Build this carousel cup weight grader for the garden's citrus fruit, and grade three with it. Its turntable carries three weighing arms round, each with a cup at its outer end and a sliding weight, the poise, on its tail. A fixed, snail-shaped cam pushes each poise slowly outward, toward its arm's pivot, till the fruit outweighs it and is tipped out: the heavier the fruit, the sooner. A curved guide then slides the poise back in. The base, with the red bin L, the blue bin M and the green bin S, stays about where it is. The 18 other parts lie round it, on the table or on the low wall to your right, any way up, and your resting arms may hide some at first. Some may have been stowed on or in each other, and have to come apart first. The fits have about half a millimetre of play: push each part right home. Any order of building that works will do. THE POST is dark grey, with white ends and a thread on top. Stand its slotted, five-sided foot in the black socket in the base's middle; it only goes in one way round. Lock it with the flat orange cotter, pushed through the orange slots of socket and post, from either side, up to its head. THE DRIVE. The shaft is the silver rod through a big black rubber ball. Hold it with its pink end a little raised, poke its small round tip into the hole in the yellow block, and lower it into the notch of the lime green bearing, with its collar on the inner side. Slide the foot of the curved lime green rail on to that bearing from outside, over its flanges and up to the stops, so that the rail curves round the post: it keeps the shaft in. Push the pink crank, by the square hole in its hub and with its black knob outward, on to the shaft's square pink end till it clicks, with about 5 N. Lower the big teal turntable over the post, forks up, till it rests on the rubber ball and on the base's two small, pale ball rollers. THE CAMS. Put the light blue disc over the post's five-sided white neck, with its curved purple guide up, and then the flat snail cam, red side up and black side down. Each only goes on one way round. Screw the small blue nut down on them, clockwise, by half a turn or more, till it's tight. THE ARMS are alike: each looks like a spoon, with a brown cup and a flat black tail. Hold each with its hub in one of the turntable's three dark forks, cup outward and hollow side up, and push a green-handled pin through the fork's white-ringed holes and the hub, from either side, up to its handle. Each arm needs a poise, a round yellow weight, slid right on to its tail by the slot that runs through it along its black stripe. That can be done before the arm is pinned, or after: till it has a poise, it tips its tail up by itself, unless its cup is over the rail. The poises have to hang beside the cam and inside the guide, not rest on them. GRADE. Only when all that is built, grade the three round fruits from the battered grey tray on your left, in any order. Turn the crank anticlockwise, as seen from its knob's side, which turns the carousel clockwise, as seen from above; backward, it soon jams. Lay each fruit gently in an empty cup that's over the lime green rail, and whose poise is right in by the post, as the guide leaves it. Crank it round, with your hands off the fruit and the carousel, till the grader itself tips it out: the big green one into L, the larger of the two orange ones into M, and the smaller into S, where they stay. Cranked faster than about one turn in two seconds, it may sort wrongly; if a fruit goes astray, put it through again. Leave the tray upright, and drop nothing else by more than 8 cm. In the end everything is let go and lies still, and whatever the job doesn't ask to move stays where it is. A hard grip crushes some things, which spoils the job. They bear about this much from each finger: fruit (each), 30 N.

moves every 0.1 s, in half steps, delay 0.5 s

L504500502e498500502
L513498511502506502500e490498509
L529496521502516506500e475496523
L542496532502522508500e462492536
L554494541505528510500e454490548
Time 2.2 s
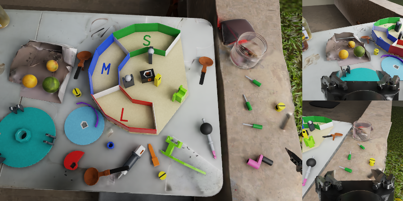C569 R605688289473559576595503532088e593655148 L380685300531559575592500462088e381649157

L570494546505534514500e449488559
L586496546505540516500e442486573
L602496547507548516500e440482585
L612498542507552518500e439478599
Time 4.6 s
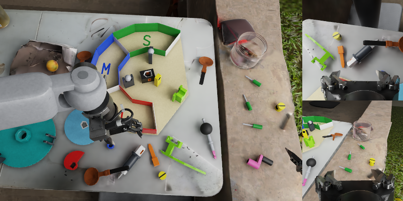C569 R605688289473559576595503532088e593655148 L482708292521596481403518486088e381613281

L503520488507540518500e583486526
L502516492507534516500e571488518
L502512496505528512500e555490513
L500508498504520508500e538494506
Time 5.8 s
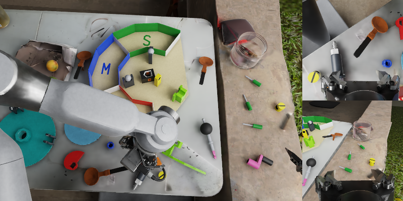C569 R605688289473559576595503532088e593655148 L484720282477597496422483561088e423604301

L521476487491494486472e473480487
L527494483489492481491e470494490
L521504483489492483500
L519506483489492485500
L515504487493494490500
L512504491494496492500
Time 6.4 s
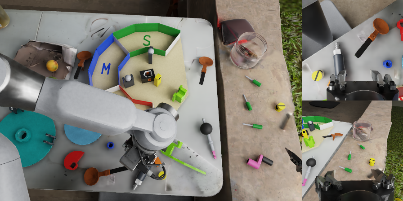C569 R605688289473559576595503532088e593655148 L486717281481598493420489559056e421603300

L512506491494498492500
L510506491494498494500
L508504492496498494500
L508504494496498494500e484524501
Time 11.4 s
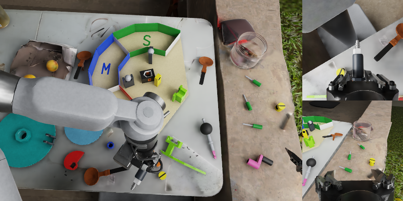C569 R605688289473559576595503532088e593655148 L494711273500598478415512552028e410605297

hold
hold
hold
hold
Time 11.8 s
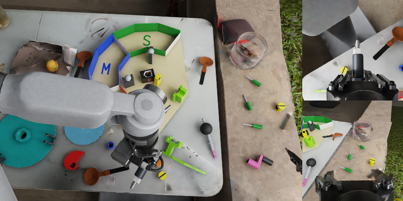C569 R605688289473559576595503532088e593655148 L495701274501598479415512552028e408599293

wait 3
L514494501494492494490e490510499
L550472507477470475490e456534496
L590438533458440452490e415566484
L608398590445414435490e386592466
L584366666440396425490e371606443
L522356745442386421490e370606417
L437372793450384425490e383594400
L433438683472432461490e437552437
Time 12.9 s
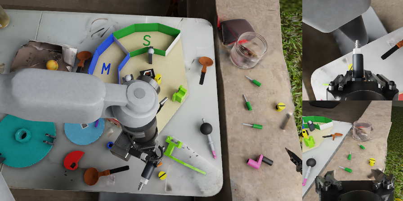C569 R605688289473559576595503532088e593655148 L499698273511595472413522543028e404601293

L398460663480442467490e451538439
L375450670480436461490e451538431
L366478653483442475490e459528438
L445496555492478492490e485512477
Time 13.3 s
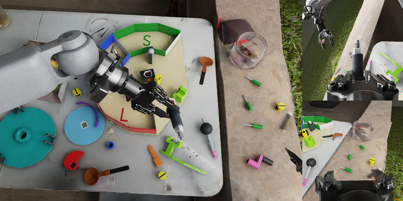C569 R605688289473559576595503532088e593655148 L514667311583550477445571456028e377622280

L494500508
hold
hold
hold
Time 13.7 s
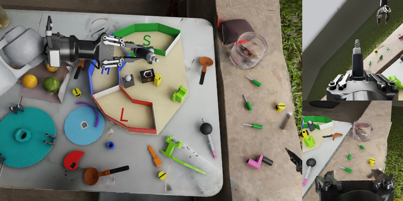C569 R605688289473559576595503532088e593655148 L492656348596524514493570429028e365631266

hold
hold
R500498506500498498500e506498502
R495492520502494494500e519494513
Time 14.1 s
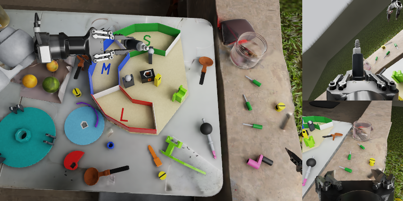C569 R605688289473559576595503532088e593655149 L488656351596523519498568427028e364632263

R490484542506488490500e537486526
R481476561509482486500e554480541
R470468579511478483500e569474558
R453460594515472481500e576468574
R435456605517468481500e582464590
R414452612519466481500e581460606
R392448613523462483500e574458620
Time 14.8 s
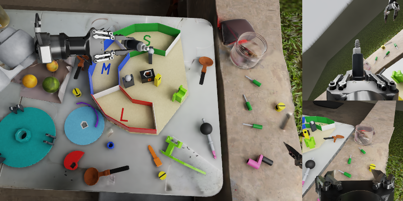C569 R603686295471558576592496538088e599653153 L488656351596523519498568427028e364632263

R368448609523460485500e565456631
R351450599523458489500e555458641
R329448585524456491500e541460646
R322452569524458495500e525462647
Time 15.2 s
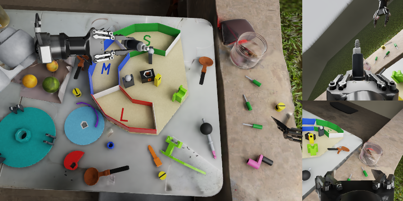C569 R592677316463554576581479555088e614646169 L488656351596523519498568427028e364632263

R315456549522458501500e511466645
R318462531518462503500e499472638
R327466515516464505500e488476628
R340466500516466507500e480480615
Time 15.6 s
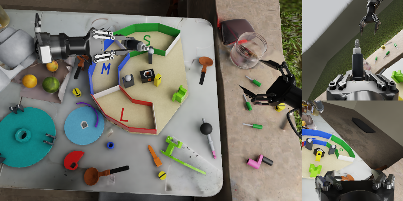C569 R563665338445545571558460571088e627638197 L488656351596523519498568427028e364632263

R362474493512472507500e477484597
R389480486508478506500e476488577
R419486488506484504500e481492555
R454494494502490502500e488496531
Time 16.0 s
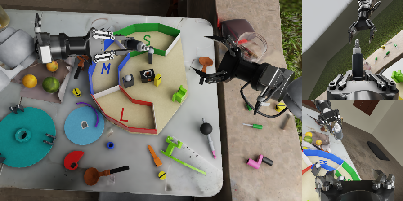C569 R525656347426534558537448577088e629631226 L488656351596523519498568427028e364632263

R484498499e495500512
hold
hold
hold
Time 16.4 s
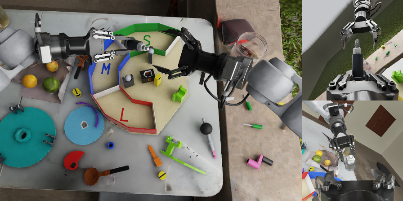C569 R499650345415527546525443578088e625628244 L488656351596523519498568427028e364632263

hold
R496502502500500502460
R492504504500500500460
R492506506500500500464
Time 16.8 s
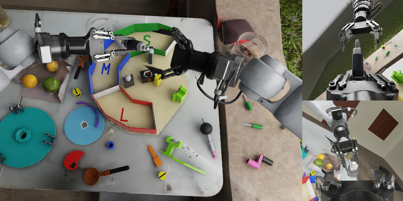C569 R494650344413525543522443579088e623627249 L488656351596523519498568427028e364632263

R494504508500500500483
R494506506500500500494
R494506506
R494506506
R494504506
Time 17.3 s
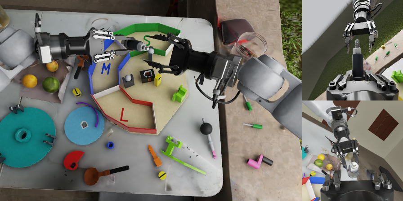C569 R493650344413525542522443579058e623628249 L488656351596523519498568427028e364632263

R492504504
R492506506
R492506506
R494506506
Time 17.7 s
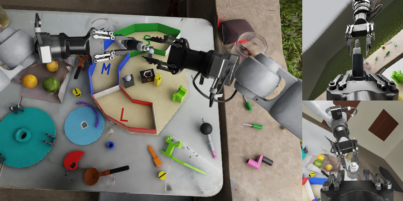C569 R491651346413525542522443579042e622628251 L488656351596523519498568427028e364632263

R494504506
R496504504
R498504502
hold
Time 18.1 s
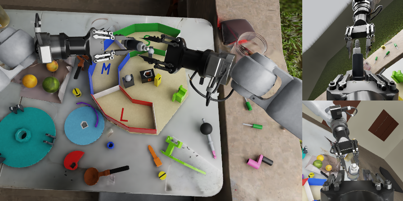C569 R490651346413525542522443579042e621627253 L488656351596523519498568427028e364632263

hold
hold
R500502502500502500460
R500502500500500500460
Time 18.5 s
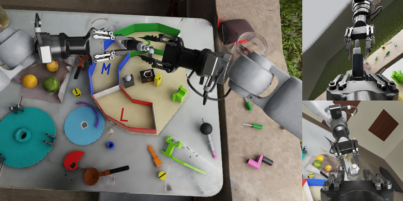C569 R488651347413525542522443579042e621627254 L488656351596523519498568427028e364632263

R500502498500500500471
R500500498500500500473
R500500498500500500473
R500500500500500500473
hold
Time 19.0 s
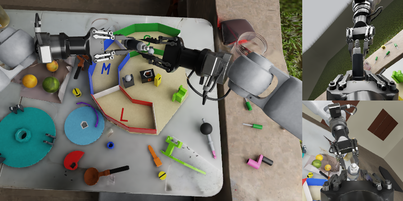C569 R488652348413525543523443579029e621627254 L488656351596522519498568427028e364632263

hold
hold
hold
L500500500500500500514
L500500500500500500508
L500500500500500500506
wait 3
L488496497
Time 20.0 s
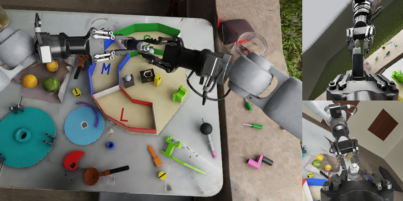C569 R488652347413525543522443579028e621627254 L488656351596523519498568427028e364632263

L478494497
L474492499
L478492499
L482492499
L486494499
L488494499
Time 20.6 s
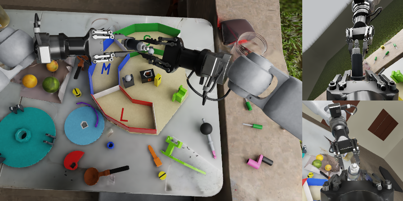C569 R488652347413525543522443579028e621627254 L487656351596523518498568427036e363632263

L488494499
L488492499
L488494501
L492494502
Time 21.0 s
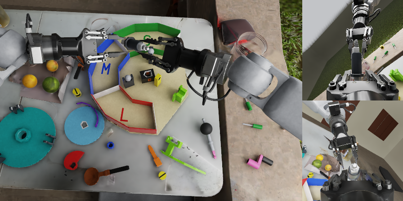C569 R488652347413525543522443579028e621627254 L484655350596523518498568427036e362632260

L496496502
L498496502
L498496502
L498496502
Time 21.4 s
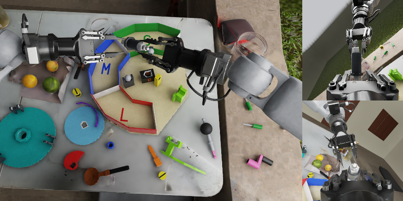C569 R488652347413525543522443579028e621627254 L481655350596523518498568427036e361632259

hold
hold
hold
hold
R498514506494500496490e495494510
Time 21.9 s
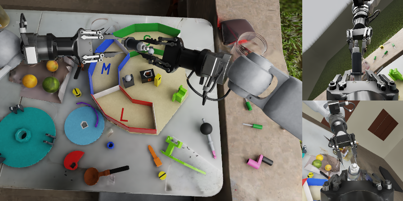C569 R488652347413525543522443579028e621627255 L481654350596523519498568427036e361632258

R489554519479502489490e480482535
R482600535461504480490e457462568
R486636541448506467490e436442587
R502646542442512459490e415424594
R522630539442516455490e402412585
R542602536448520453490e394410569
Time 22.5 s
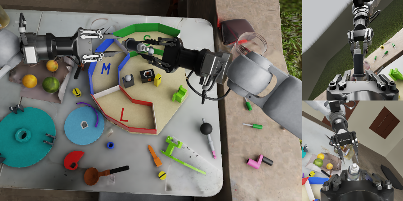C569 R488655348414529542521446581028e619626257 L481654350596523519498568427036e361632258

R552562537460522458490e399416549
R548530532474520467490e416432530
R533508526487514479490e447458515
R515500515496506492490e478482505
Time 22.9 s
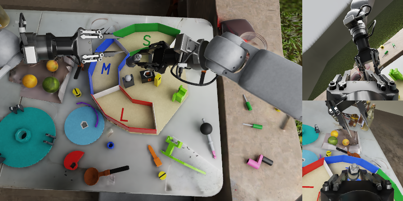C569 R485680353424558530517473595028e608616272 L481654350596523519498568427036e361632258

R506500504
hold
hold
hold
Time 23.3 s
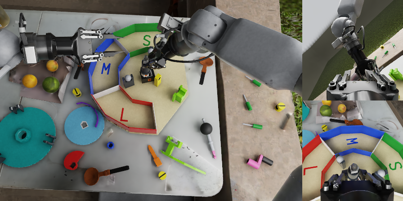C569 R494696358450585515527499596028e587599283 L481654350596523519498568427036e361632258

R500500502
R500504504500496500490
R500506502
R502504504e490490501
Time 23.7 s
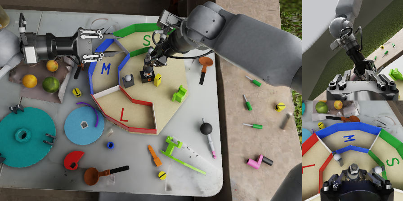C569 R495696360452586515529500596028e585597284 L481654350596523519498568427036e361632258

R502506502e488486499
R502506502
R504508502
R500508502
R500510500e484486501
R500510500e482484501
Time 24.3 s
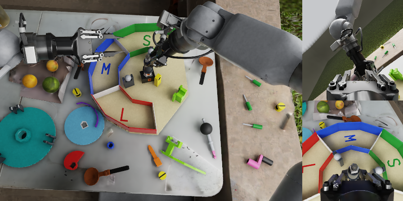C569 R495697360451586514527500596028e584597284 L481654350596523519498568427036e361632258

R502510500
R502508500
R500510500
R500512500
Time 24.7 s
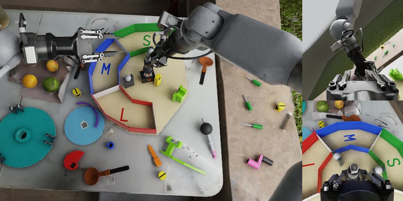C569 R495698360451586514528500596028e583596284 L481654350596523519498568427036e361632258

R500512500e488492503
R500508500e486490501
R500508500
R500510500
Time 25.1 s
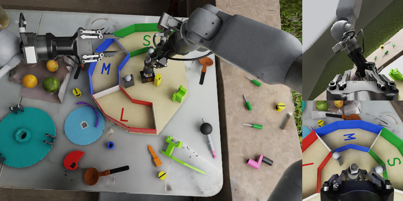C569 R495699360452586514528500596028e581594284 L481654350596523519498568427036e361632258

R500512500
R500510500
R500508500
R500510500
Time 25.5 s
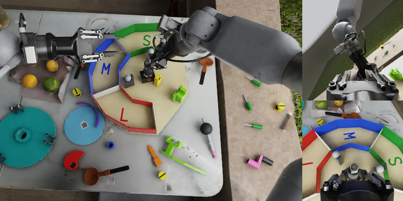C569 R495701360452586514528500596028e579594285 L481654350596523519498568427036e361632258

R500512500
R500510500e490496501
R500510500e490494501
R500508500
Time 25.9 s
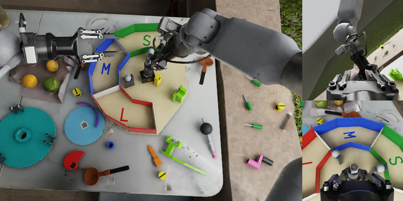C569 R495703360452586514528500596028e579594285 L481654350596523519498568427036e361632258

R500510500
R500508500
R500504500
hold
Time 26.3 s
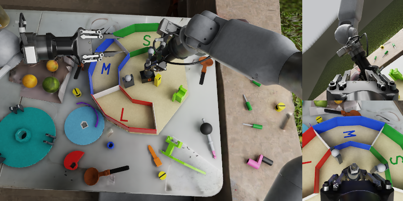C569 R495705360452586514528500596028e578595286 L481654350596523519498568427036e361632258

hold
hold
hold
hold
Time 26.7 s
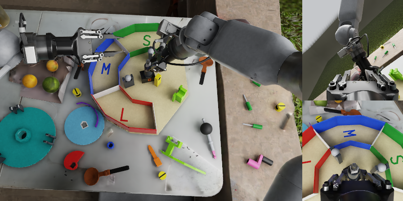C569 R495706360452586514528500596028e577595286 L481654350596523519498568427036e361632258

hold
hold
R500504500500500500514
R500504500500500500508
R500504500500500500506
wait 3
R514474497
R526450493
R518426497
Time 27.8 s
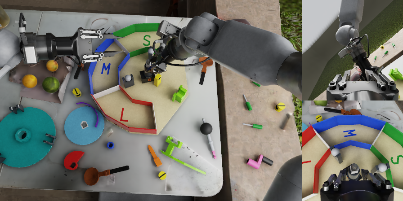C569 R495706360451586514528500596036e578594286 L481654350596523519498568427036e361632258

R504420496
R498412498
R500412500
R500446502
R500480502e492486492
Re492492498
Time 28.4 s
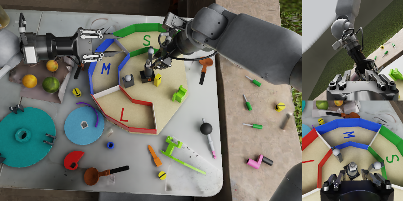C569 R498696359452587514528500596036e580590282 L481654350596523519498568427036e361632258

hold
hold
hold
L519518487498504504500e505498510
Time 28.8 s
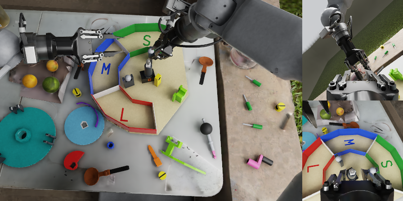C569 R498682359452586515527499596036e580584278 L481654350596523519498568427036e361632258

L565566451489518517500e522496541
L617630396480538537500e546490580
L640674343475552551500e571482608
L622694304475560561500e592476617
L577696286478562569500e608472614
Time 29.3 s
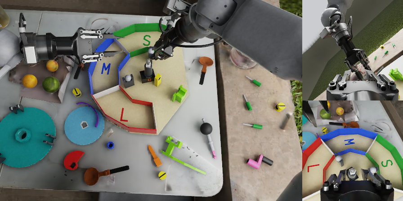C569 R498683359452586514528499596036e579583277 L481655350596523519498568427036e362632260

L528678293486560569500e615470602
L485644323491554564500e610470582
L465604368495542552500e593476559
L470560424498526532500e558484533
